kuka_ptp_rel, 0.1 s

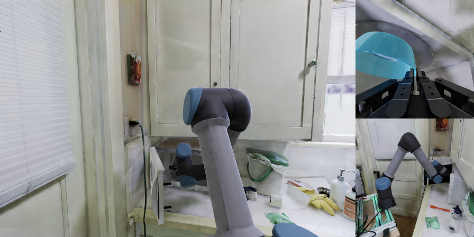R joints -198 -56 111 -196 -96 172, 712 -123 126, 69 -35 -63, 31 93 -18, 4. Camera -155 427 539, 84 -53 -10, -53 -85 0

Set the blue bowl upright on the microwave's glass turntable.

PTP_REL {A1 -0.10, A2 0.91, A3 -1.07, A4 0.18, A5 0.08, A6 -0.07}
GRIP(0.2)
